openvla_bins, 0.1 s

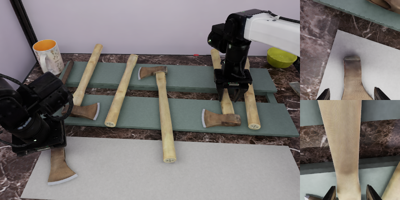R 251 -7 718, 7 77 64, 99 3 -15, 43. L -258 112 570, -10 44 89, 96 -19 20, 58. Camera 562, -1 -71 -70

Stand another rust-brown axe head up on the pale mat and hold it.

117 121 127 145 118 131 118 128 128 128 128 128 128 157
